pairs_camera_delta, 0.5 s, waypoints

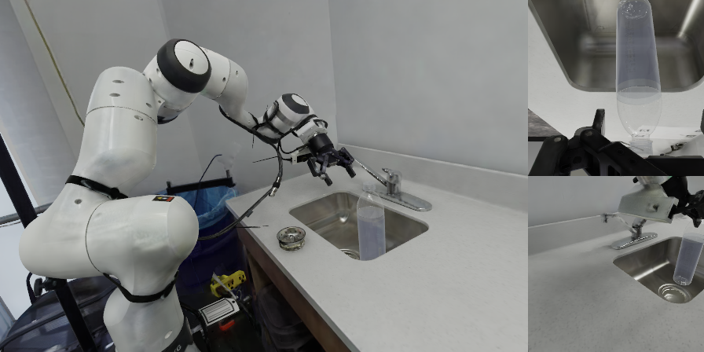R 242 15 788, 41 82 -40, 90 -28 35, 88. Camera 430, -17 -93 -32

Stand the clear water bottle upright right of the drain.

position x=+0 y=-1 z=+2 rotation rx=+0.3 ry=-0.4 rz=+0.0 grip=+1
